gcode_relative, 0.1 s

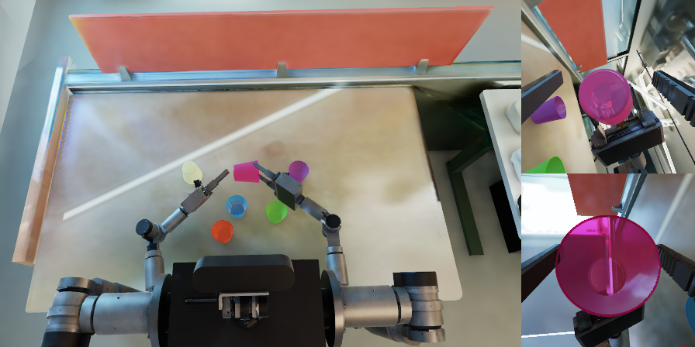R 457 -34 237, 64 76 -11, -4 -10 -99, 78. L 450 77 237, 64 -74 20, -34 -4 94, 80. Camera -23 -19 1367, 38 -2 -92, -3 -100 1

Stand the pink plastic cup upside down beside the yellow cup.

T1 G91 G1 X-1.1 Y-0.3 Z0.6 A1.3 B0.6 C-0.5 S67.8
T2 G91 G1 X0.0 Y-1.2 Z-0.9 A-0.2 B-0.2 C0.1 S80.0
